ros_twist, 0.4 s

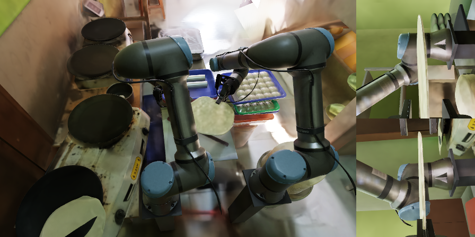R 385 -83 265, -76 65 2, -5 -3 -100, 3. L 404 57 265, -77 -64 0, 0 0 -100, 36. Camera -260 182 1013, 60 -6 -80, -10 -99 0

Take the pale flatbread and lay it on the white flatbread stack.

right_twist: {linear: {x: 0.000, y: 0.000, z: 0.000}, angular: {x: 0.00, y: 0.00, z: 0.00}}
right_gripper: {position: 0.000}
left_twist: {linear: {x: 0.027, y: 0.024, z: 0.017}, angular: {x: 0.00, y: 0.01, z: 0.00}}
left_gripper: {position: 0.044}
